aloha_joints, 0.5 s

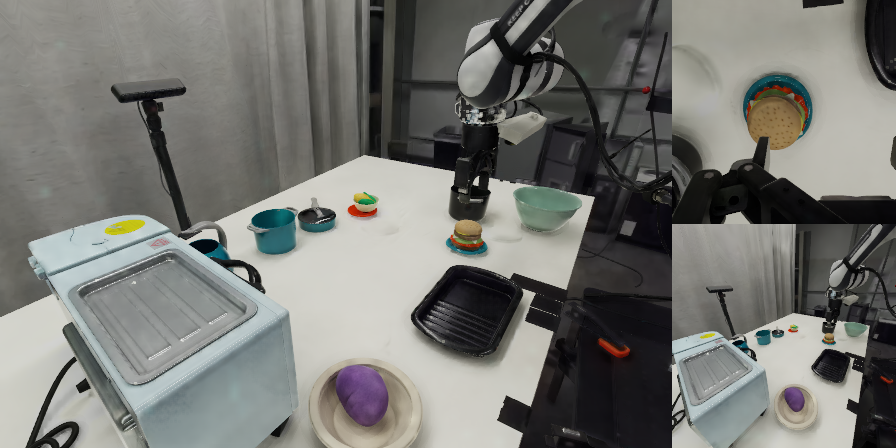R joints -19 10 -14 -130 -1 139 -20, 440 -296 165, -5 -3 -100, 20 98 -4, 87. Camera 291 501 488, 49 -74 -46, -84 -54 -3
[-0.334, 0.181, -0.242, -2.261, -0.013, 2.430, -0.350, 0.99]

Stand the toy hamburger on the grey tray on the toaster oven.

[-0.403, 0.294, -0.234, -2.178, 0.089, 2.470, -0.495, 1.00]
